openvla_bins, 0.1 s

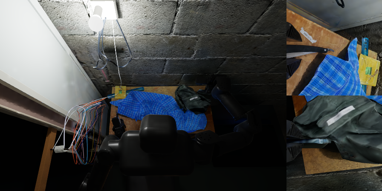R 498 -35 1219, 7 33 94, 16 -94 32, 9. L -206 216 1300, -19 -33 93, 96 -26 10, 33. Camera 1306, -1 -37 -93

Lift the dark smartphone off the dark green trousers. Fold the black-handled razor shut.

124 127 118 130 124 131 0 128 128 128 127 128 128 114
